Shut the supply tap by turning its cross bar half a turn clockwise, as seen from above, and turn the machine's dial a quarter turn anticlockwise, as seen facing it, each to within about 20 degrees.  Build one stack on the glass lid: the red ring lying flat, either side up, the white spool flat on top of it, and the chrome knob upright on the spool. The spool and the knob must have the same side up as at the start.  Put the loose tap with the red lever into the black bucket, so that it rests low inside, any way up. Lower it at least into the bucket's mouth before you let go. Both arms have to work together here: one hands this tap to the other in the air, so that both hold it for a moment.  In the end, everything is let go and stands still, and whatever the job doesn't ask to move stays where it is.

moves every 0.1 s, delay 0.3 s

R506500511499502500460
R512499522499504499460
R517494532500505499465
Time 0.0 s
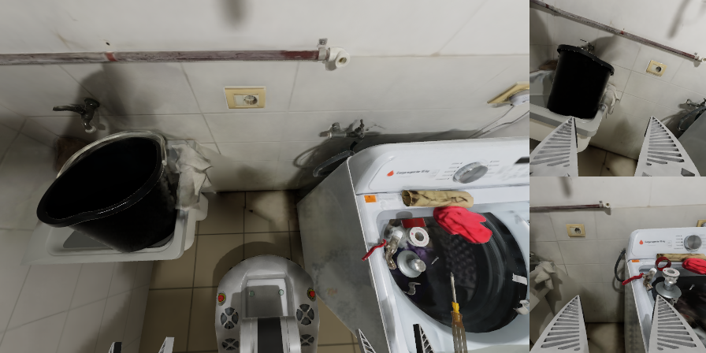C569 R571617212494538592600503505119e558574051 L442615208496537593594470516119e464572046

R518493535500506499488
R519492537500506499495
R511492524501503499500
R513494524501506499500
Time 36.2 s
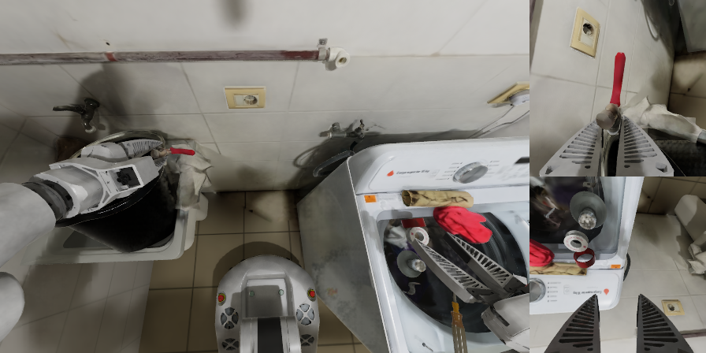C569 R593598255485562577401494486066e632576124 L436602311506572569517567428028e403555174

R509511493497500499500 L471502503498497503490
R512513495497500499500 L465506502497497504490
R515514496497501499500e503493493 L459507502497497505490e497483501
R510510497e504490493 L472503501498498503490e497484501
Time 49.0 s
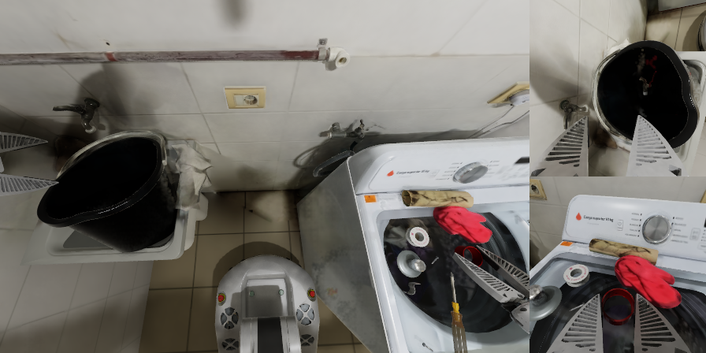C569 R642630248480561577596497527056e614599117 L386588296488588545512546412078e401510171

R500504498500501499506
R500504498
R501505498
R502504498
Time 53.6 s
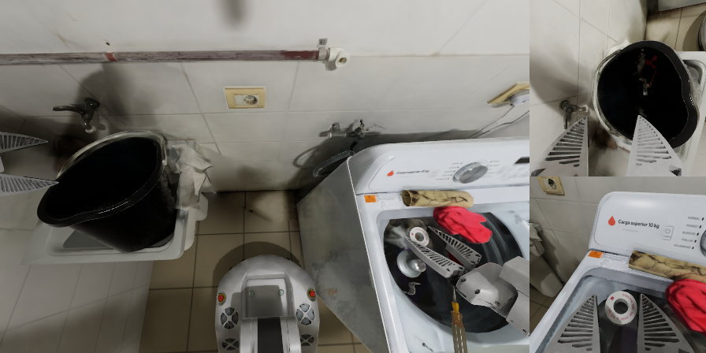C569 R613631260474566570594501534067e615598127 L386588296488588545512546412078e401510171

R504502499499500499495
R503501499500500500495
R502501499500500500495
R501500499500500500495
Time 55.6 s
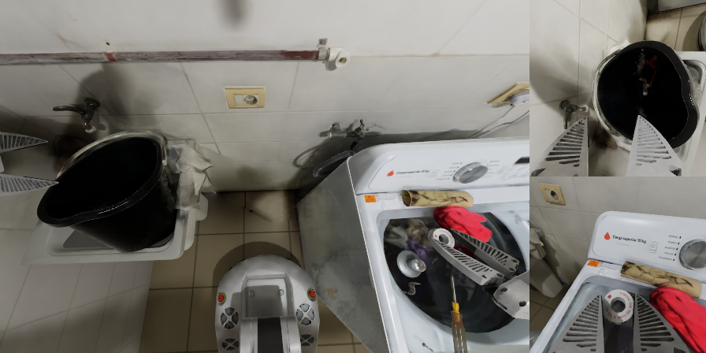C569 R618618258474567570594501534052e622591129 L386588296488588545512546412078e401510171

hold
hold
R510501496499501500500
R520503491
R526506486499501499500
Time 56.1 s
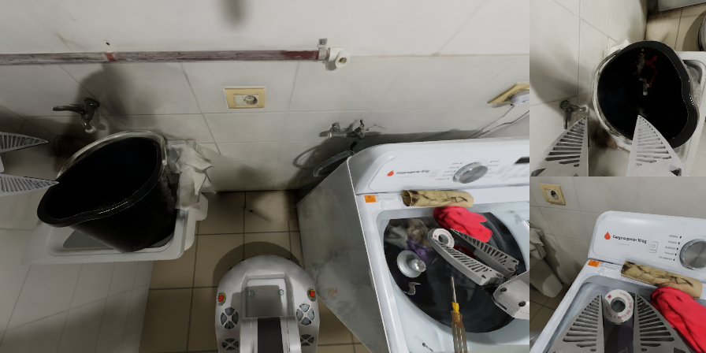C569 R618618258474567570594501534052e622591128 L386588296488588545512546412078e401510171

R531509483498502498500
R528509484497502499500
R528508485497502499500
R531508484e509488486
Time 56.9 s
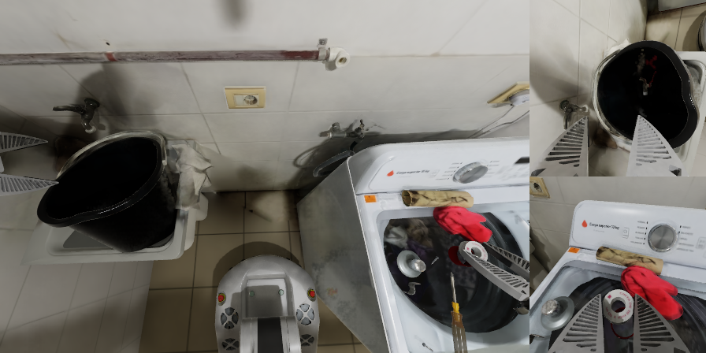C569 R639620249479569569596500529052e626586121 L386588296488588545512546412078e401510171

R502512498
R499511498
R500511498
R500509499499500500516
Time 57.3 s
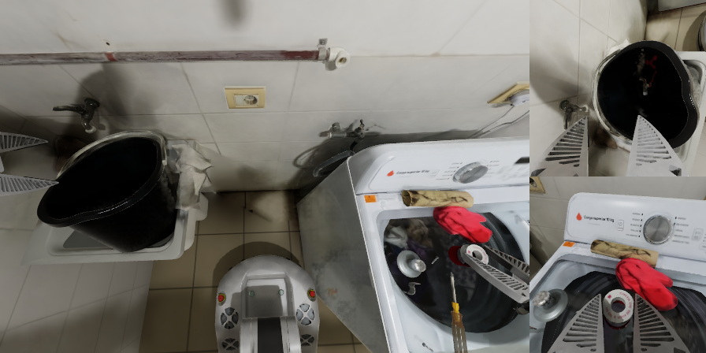C569 R642624248479569569596500529052e627586118 L386588296488588545512546412078e401510171

R500506499499500500516
R500503499499500500509
R500503500
R500503500
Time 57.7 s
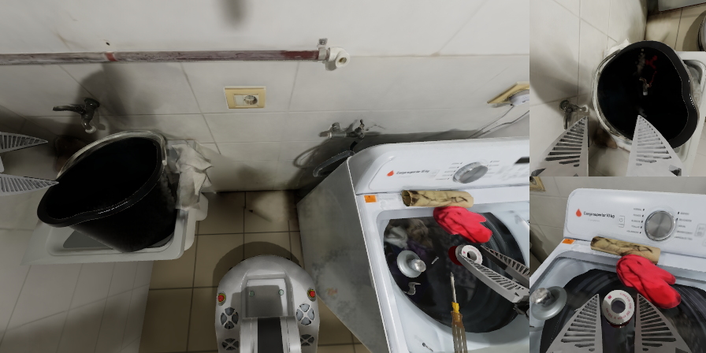C569 R642626248479569569596501529062e626586118 L386588296488588545512546412078e401510171

hold
R501489494
R503479486
R492479480501499500495
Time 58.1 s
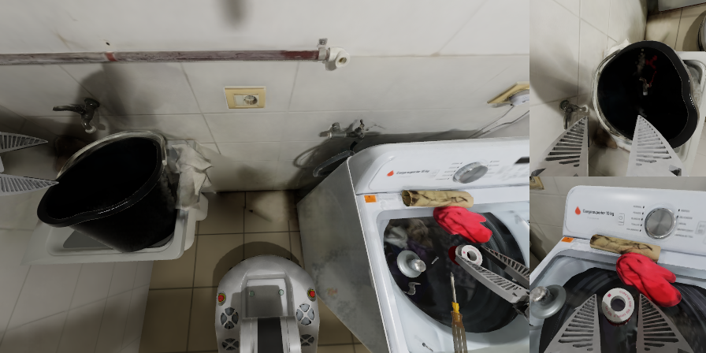C569 R642627247479570568596501529066e626586118 L386588296488588545512546412078e401510171

R479486477501499500495
R478492480501499501495
R473499485501499502500
R467504488502499502500
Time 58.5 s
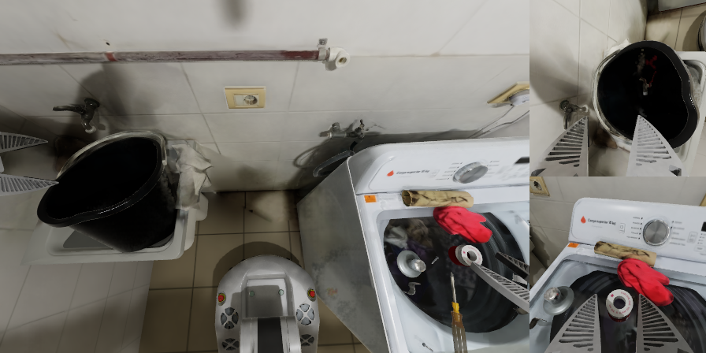C569 R641619243479569570596499529063e627585115 L386588296488588545512546412078e401510171

R464505488503499502500
R477504491e491506483
R479504492502499501500e493503483
R477503492
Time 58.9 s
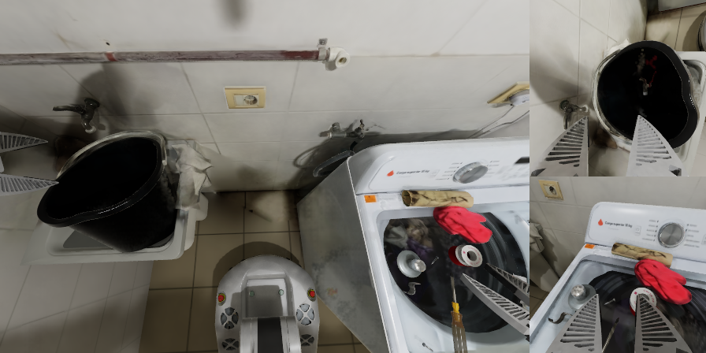C569 R629618237477566571595500531060e622590108 L386588296488588545512546412078e401510171

R476503492502499501500
R480504493
R483504494501499502500
R489503495
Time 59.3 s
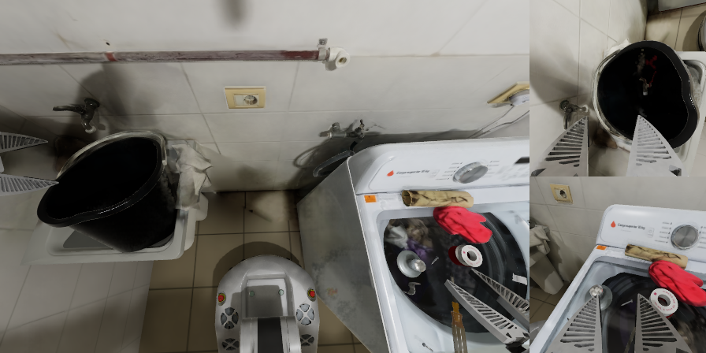C569 R620618234476564573595499532060e618593102 L386588296488588545512546412078e401510171

R490503496e499497491
R489503497e500497491
R492502497
R493501497
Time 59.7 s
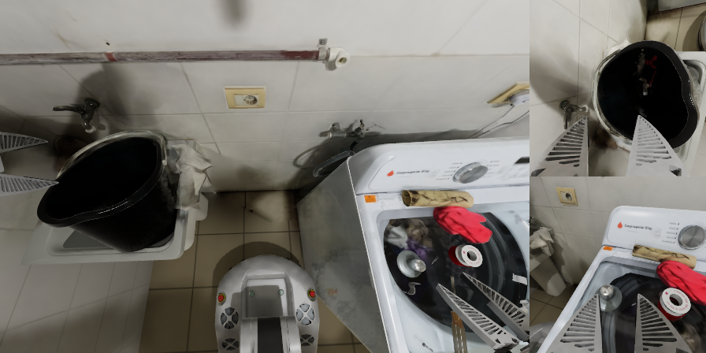C569 R615619232474562574594501533060e615595099 L386588296488588545512546412078e401510171

R493502496501500501500
R492503496
R493503497e500497492
R494502498e502495493
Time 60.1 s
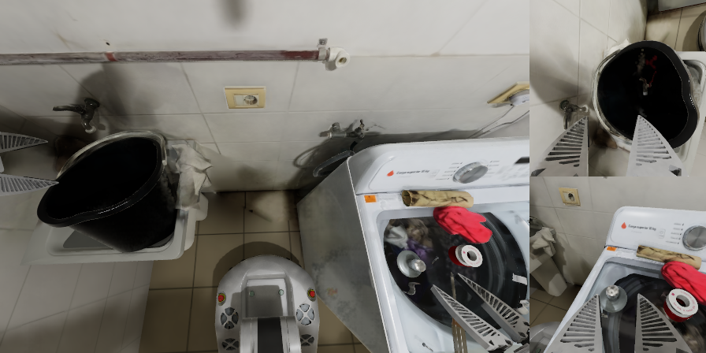C569 R612619232474562574594500533060e615594097 L386588296488588545512546412078e401510171

R497502498
hold
hold
hold
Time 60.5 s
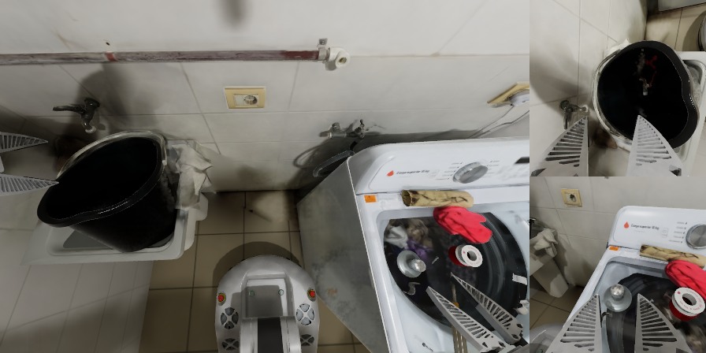C569 R610620231474561574594501533060e614594095 L386588296488588545512546412078e401510171

hold
hold
hold
hold
hold
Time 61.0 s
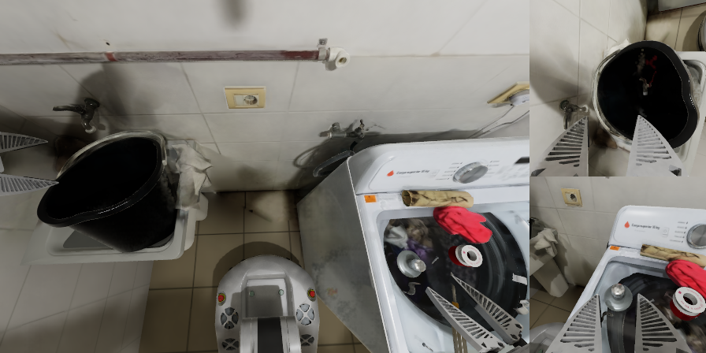C569 R610620231473561574594501533060e614594095 L386588296488588545512546412078e401510171

R497505507
R495511515
R493515521
R495515524501499500500
R497511520
R499508516
R499506512
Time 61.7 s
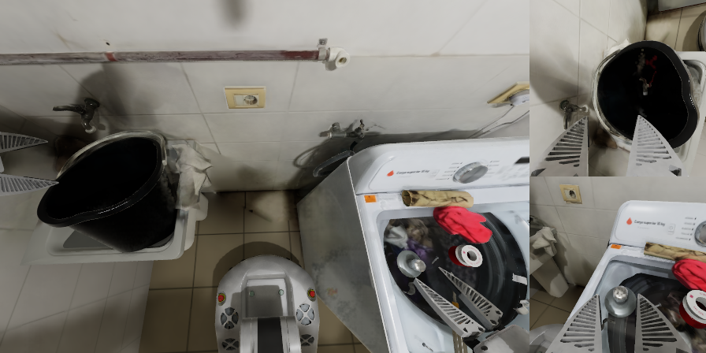C569 R607626236473562574594502534060e614595098 L386588296488588545512546412078e401510171

R500504509
R501502505500501499460
R501501503500501499460
R500501501500500500478e503497499
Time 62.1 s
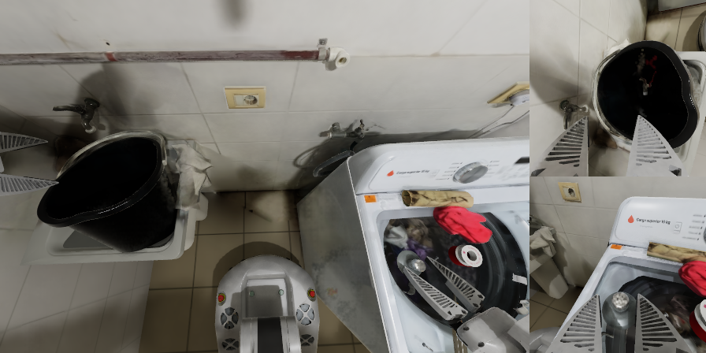C569 R605629241472561574594502534060e614596101 L386588296488588545512546412078e401510171

R500501501500500500490e503497499
R500502500500500500490
R500501500500500500490
R500489500
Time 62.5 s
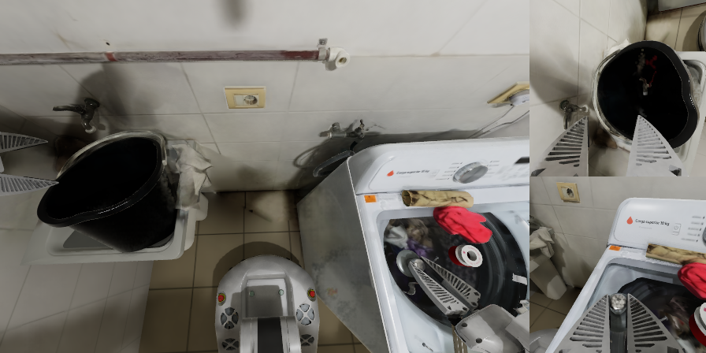C569 R606629242473561574594501534027e614596102 L386588296488588545512546412078e401510171

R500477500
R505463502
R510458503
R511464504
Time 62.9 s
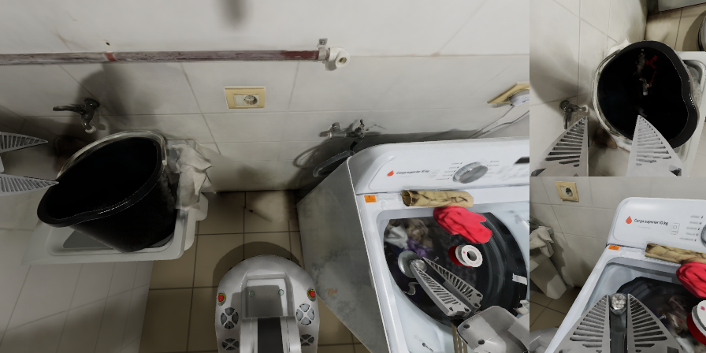C569 R606627242473562574594501533027e616595103 L386588296488588545512546412078e401510171

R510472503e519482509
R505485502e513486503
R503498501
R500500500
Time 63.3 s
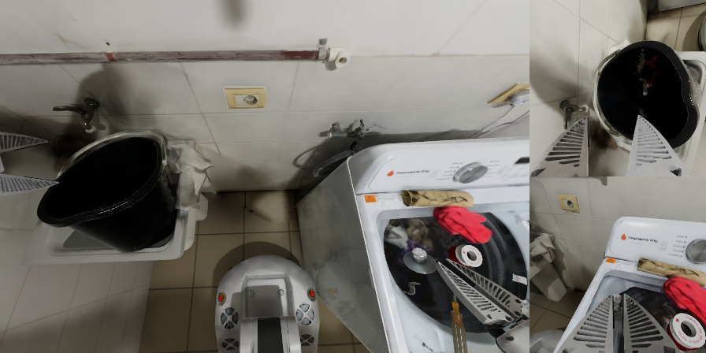C569 R610613242473561574594501534015e621592109 L386588296488588545512546412078e401510171

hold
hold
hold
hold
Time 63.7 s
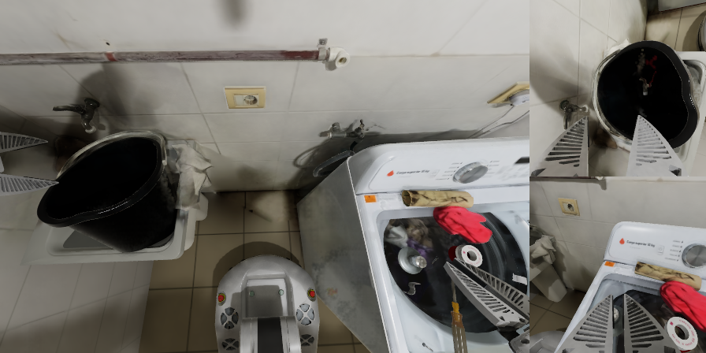C569 R611610243473561574594500534015e623589109 L386588296488588545512546412078e401510171

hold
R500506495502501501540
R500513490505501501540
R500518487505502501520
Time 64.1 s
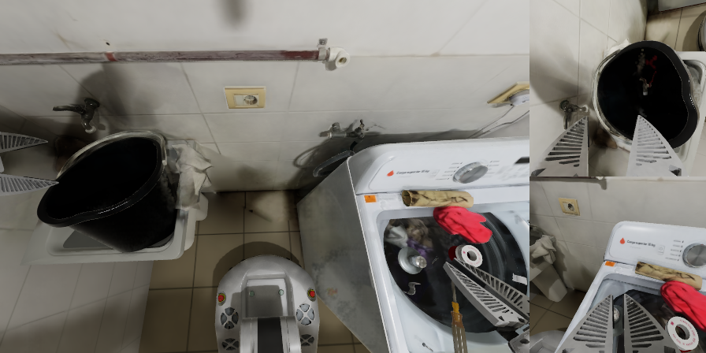C569 R611610243473561574594501534015e623589108 L386588296488588545512546412078e401510171

R498517486504501502500
R497515488503501502500
R496514490502501502500
R497511493
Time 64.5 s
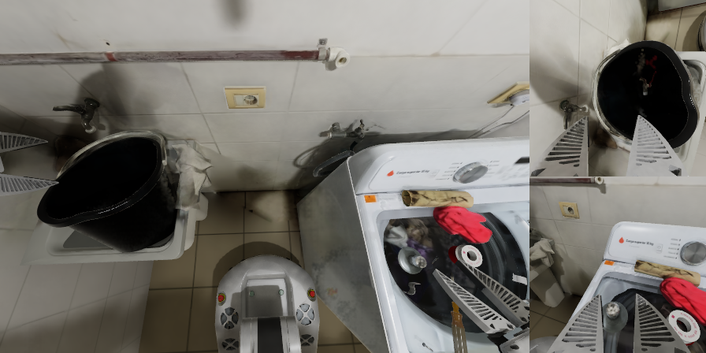C569 R612614240474556579595500532054e618592099 L386588296488588545512546412078e401510171

R497509494502500501500
R496507495
R497508495
R497507495501500500500
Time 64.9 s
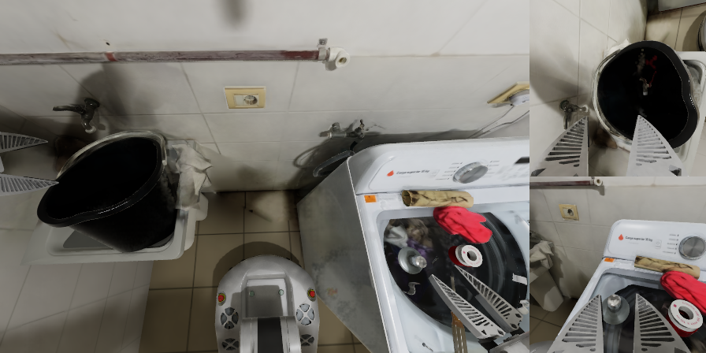C569 R612618237474552581595500530054e613594092 L386588296488588545512546412078e401510171

R497507495
R496507495501500501500
R496504497
R497503498
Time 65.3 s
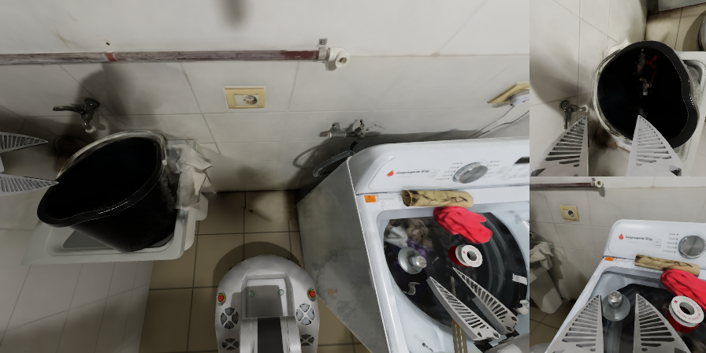C569 R612620235474550582595500530054e610595088 L386588296488588545512546412078e401510171

R497502499
R497502499
R497502499
R497502499
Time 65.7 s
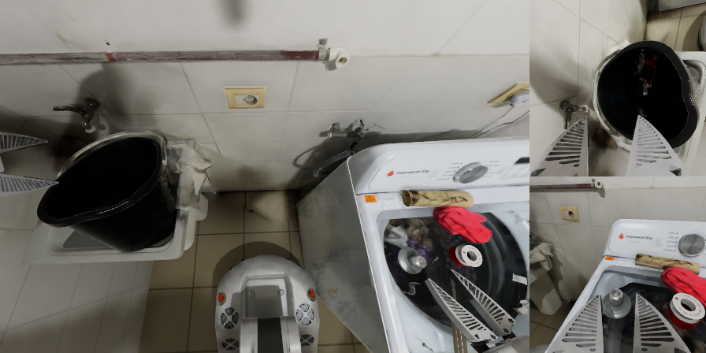C569 R611621235474549583596500530054e608595087 L386588296488588545512546412078e401510171

R498502500
hold
hold
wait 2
R498506507
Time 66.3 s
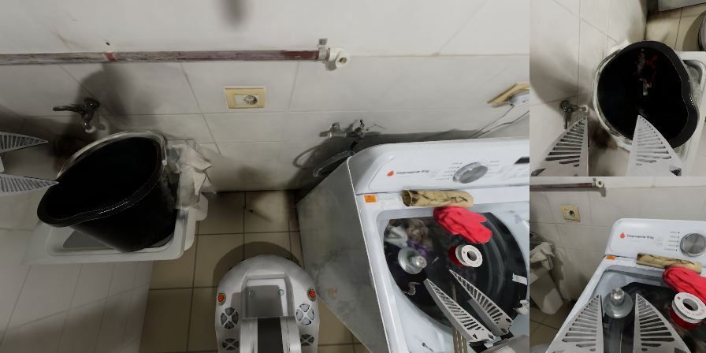C569 R611621234474550583595500530054e608595087 L386588296488588545512546412078e401510171

R496511514
R497510521
R498509521
R500504515
R501502513
R500503513
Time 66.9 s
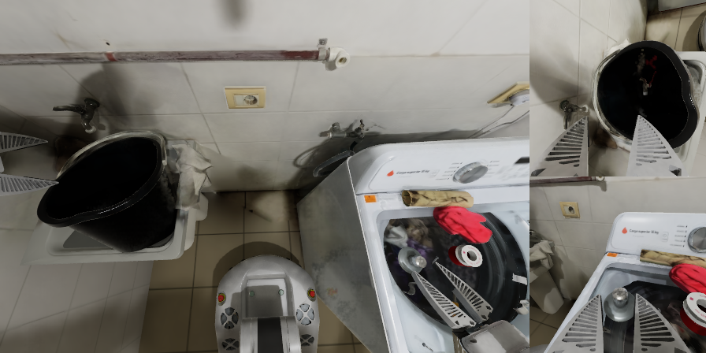C569 R608627239473550582595501531054e608597090 L386588296488588545512546412078e401510171

R501501510
R502499508
R501500508
R501499506501500499495
